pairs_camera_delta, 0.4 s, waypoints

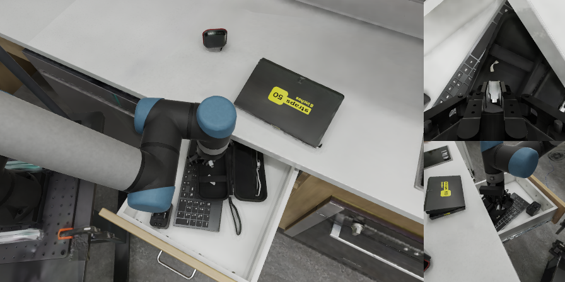R -8 51 778, -6 35 94, 88 -41 21, 16. Camera 653, 0 -45 -89

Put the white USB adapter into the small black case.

position x=+1 y=-41 z=-100 rotation rx=-0.1 ry=+0.7 rz=+0.0 grip=-13
